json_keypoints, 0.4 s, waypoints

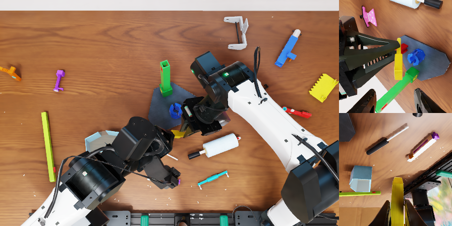R 235 -4 171, -28 47 -84, -90 -43 6, 12. L 199 50 232, 47 -50 -73, -34 65 -67, 35. Camera 29 36 909, 33 0 -94, 0 -100 0
{"right": {"points": [268.7, -60.9, 271.5, 249.3, 2.3, 170.1, 220.7, -11.3, 172.1]}, "left": {"points": [142.6, 109.9, 319.1, 189.5, 67.5, 213.5, 208.2, 31.7, 250.4]}}

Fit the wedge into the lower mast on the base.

{"right": {"points": [268.8, -60.7, 271.7, 244.2, -0.1, 170.6, 226.2, -8.6, 171.8]}, "left": {"points": [166.0, 83.1, 285.9, 210.3, 44.5, 177.8, 230.0, 7.9, 212.5]}}
